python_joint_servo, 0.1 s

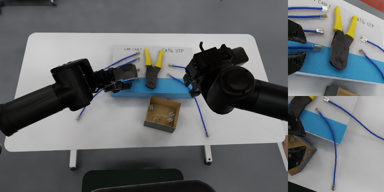R joints -81 -52 90 -122 -165 -51 -81, 453 -195 190, 15 -5 -99, -93 -34 -12, 21. L joints -61 37 -79 -97 26 44 -19, 546 26 75, 41 -46 -79, -91 -23 -34, 19. Camera 131 20 862, 40 -7 -92, -2 -100 6
right.servo_j([-1.422, -0.910, 1.570, -2.131, -2.879, -0.898, -1.420])
right.gripper.move(0.021)
left.servo_j([-1.072, 0.638, -1.379, -1.689, 0.458, 0.760, -0.326])
left.gripper.move(0.019)

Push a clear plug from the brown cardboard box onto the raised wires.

left.servo_j([-1.113, 0.731, -1.344, -1.851, 0.513, 0.856, -0.337])
left.gripper.move(0.020)
